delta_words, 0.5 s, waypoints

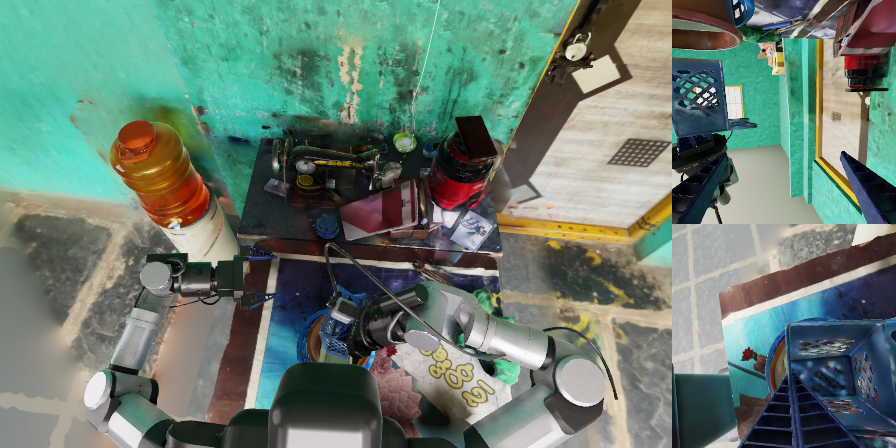R -6 980 247, -65 76 5, 31 21 93, 2. L -174 986 411, 96 24 13, -13 0 99, 103. Camera 1274, -1 87 50, 100 1 0

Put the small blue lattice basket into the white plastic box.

R left 11 down 5 away 2 tipaway 3 ccw 2 tipleft 1 close 2 L down 1 tipaway 0 open 1
